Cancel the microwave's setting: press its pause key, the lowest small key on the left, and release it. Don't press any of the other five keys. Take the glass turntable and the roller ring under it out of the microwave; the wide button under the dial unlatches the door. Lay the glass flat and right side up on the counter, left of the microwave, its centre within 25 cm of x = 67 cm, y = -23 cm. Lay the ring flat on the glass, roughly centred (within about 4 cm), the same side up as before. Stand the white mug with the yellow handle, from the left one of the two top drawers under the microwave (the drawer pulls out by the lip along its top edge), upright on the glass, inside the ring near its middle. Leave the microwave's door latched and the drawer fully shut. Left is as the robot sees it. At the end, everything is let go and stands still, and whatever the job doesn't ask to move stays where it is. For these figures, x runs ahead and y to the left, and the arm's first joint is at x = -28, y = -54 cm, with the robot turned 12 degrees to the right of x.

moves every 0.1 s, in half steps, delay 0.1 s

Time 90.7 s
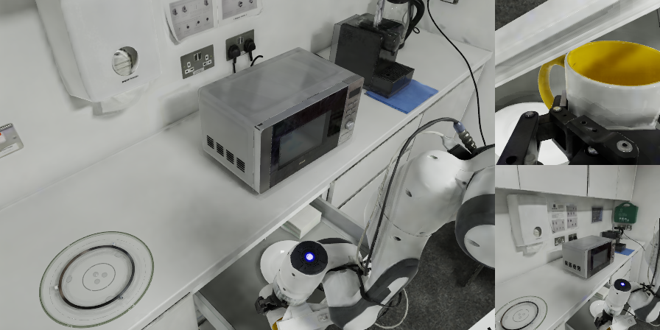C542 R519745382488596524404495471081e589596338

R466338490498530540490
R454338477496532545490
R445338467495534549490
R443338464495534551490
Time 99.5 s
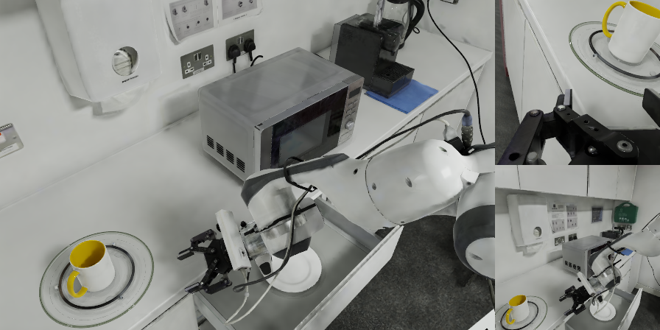C542 R462703376412543479465473590071e586597336

R656518449536466496460
R653516452536468496460
R650516455536468496460
R648514456537468498460
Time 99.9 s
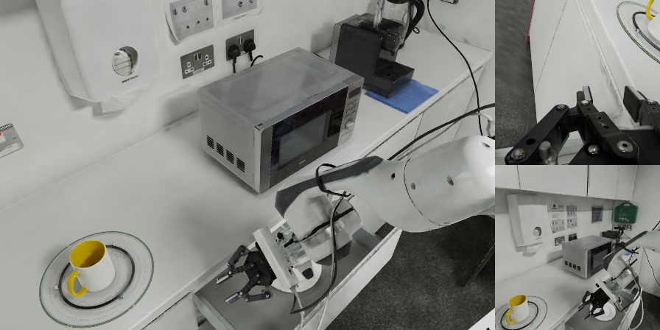C542 R487709369419553474449462577035e597590331

R644512459537466498469
R645512461539468498478
R643512463539468498487
R642512468541468497500
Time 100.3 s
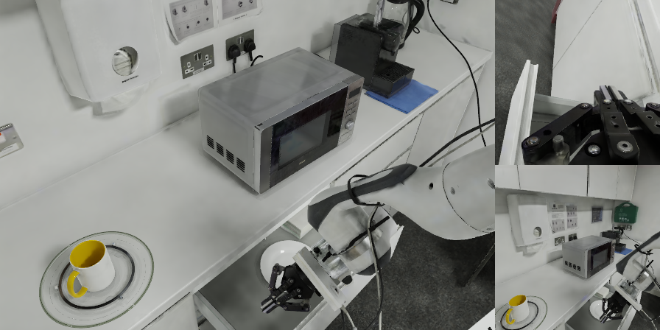C542 R511716362427562471436454562002e607586325

R642514472540468495500
R642514474542470495500
R625520481539472498500
R608528487537474498500
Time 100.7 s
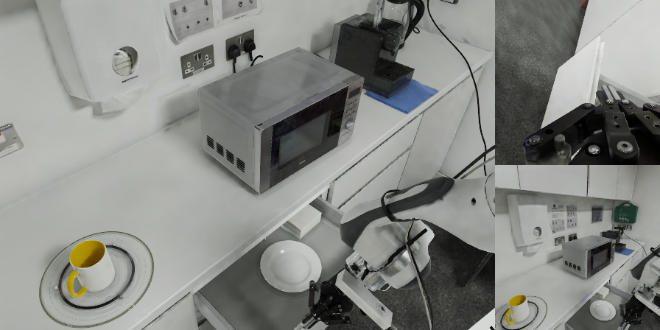C542 R534722356436571471425450543000e617583318

R565550501527482501500
R526570518519488503500
R492590531514494505500
R474610542509496504500
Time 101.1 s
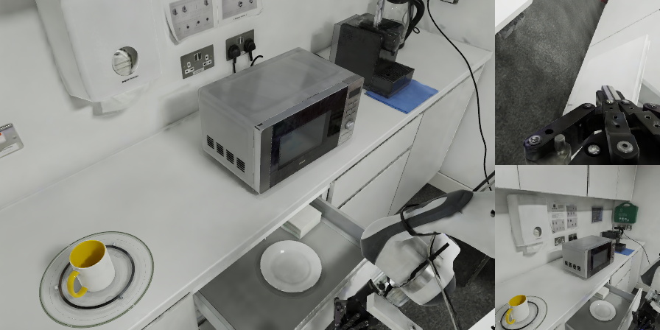C542 R547730351439575473421447531000e619583317

R469590546507498502500
R465564547507498502500
R464534543507500504500
R463512541508500506500
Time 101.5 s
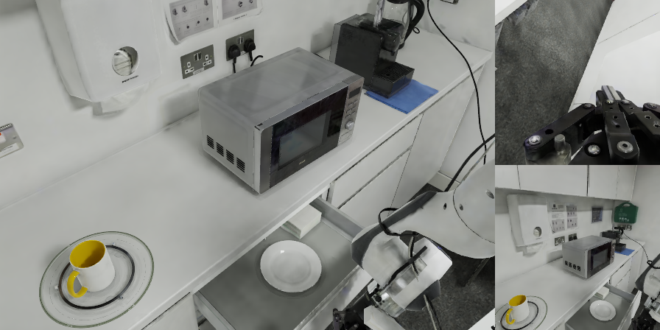C542 R548741352441576473420448529000e607586327

R465500539508502508500
R466496536506502509500
R473498530506500507500
R482502519
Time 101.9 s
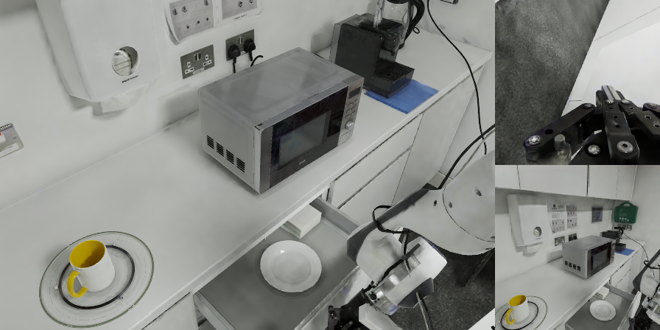C542 R545742355439575475421446528000e605587329

R492504508
R496504499
R498502494
R498498494
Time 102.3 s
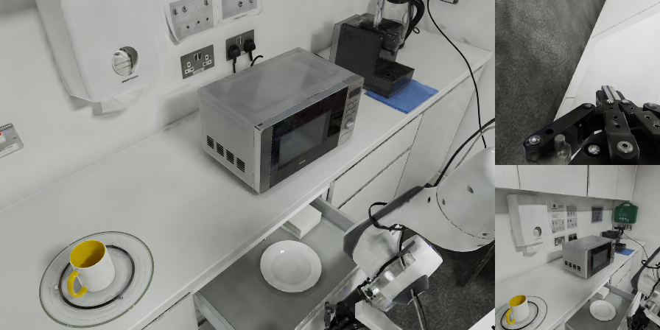C542 R544742358439575476421445527000e603588331

R499496496
R499496496
R501496498
R501496498
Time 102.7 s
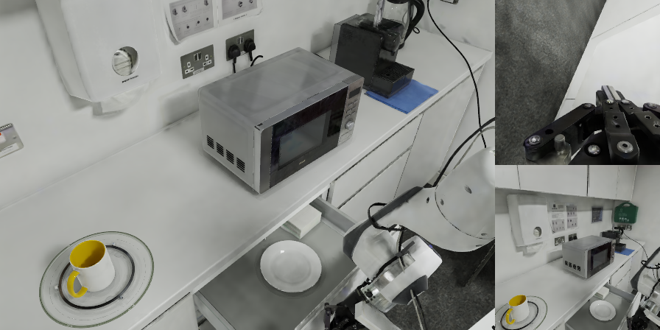C542 R543742357438575475421444527000e603588331

R502496499
R502496499
R501496498
R501496498
R501496498
R501496498
R501496498
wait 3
R490500509
R481500522
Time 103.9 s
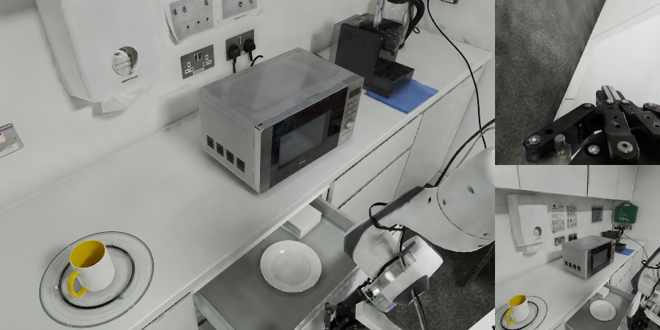C542 R543742357438575475422444527000e604588331

R472500528500502500500
R470502533498504501500
R465506539498506501500
R462510542501508502500
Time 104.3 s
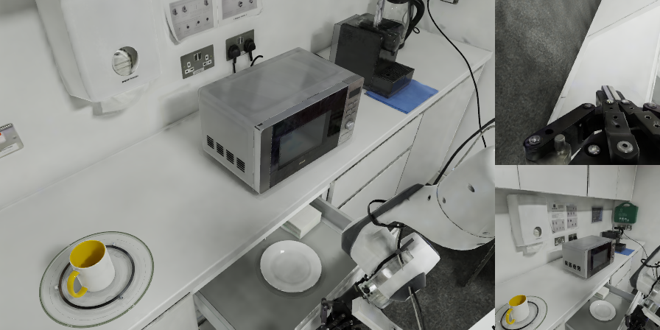C542 R541740360437574477423443527000e604588331

R447514556502514506500
R438518569504520507500
R417520591509526512500
R400518612514528515500
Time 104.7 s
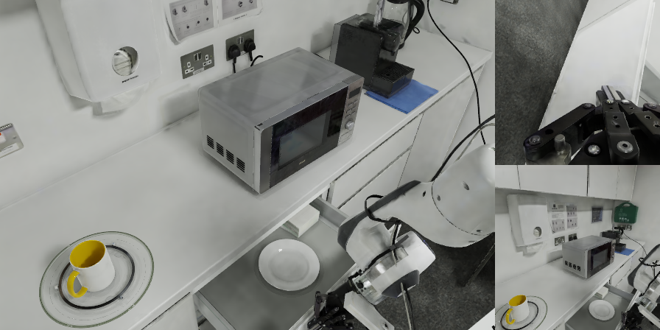C542 R536740364433572482427440533000e602589332

R389518625519530518500
R383518633522532519500
R385520633523532523500
R388522630523532525500
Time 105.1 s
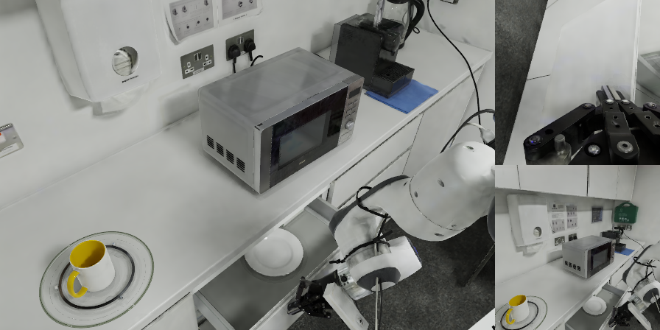C542 R523739378425566498439431539000e596592337

R393524624524532529500
R396526619525532532500
R407530608524530529500
R419532599523526525500
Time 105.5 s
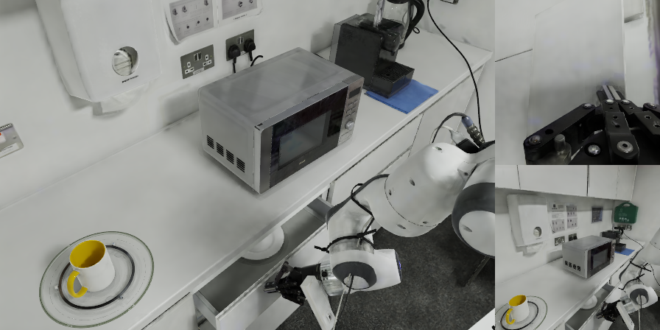C542 R509738392416551518459419541000e589598344

R430532587522522519500
R439532579521520515500
R451532565517514508500
R460534552511508501500
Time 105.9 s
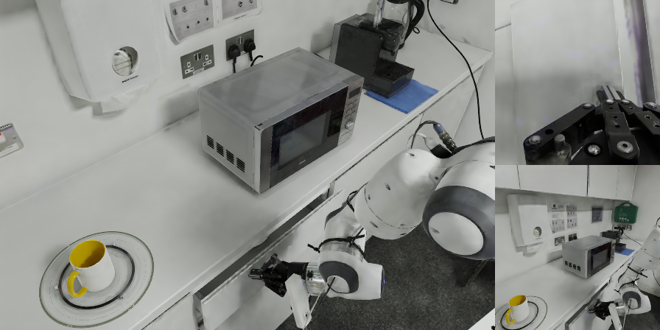C542 R500738403413538532475411537000e583604348

R468532542507502496500
R473532536505500495500
R475532532505500495500
R479532529502500493500
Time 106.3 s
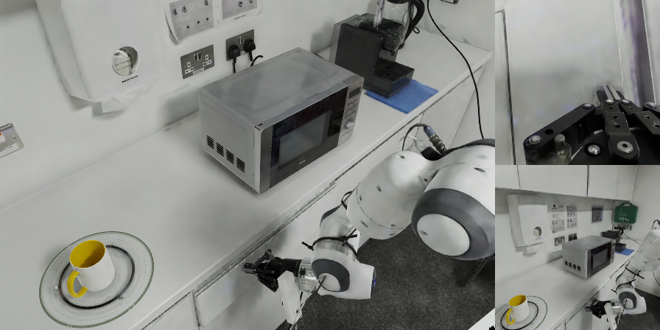C542 R496738407413535535477409535000e581607350

R480532526502500493500e483528521
R482532526502500493500e485528523
R482532526502500493500
R482532526502500493500
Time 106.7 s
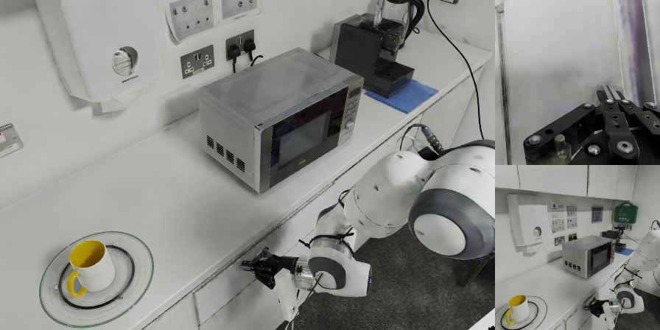C542 R494738409413535535478409535000e581608351

R482534526502500493500
R482534526502500493500
R485534523502500493500
R485532523502500493500
